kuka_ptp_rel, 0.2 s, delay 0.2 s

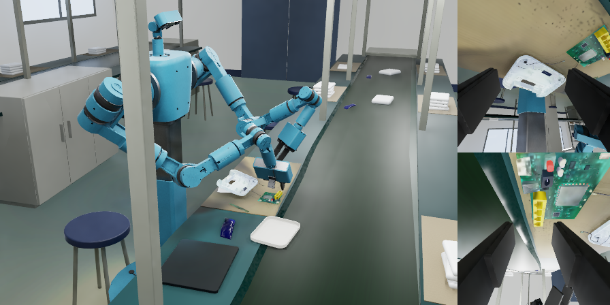R joints 138 -115 49 61 36 -81 -32, 475 89 74, 6 57 -82, -100 9 -1, 35. L joints -129 -102 96 -83 -33 143 -70, 425 268 131, -47 -33 -82, 56 -83 1, 62. Camera 901 -1678 879, -32 88 -34, 94 34 0

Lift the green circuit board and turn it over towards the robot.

R: PTP_REL {A1 0.96, A2 1.01, A3 -6.09, A4 -3.31, A5 4.53, A6 5.55, A7 1.38}
R: GRIP(33.9)
L: GRIP(59.9)
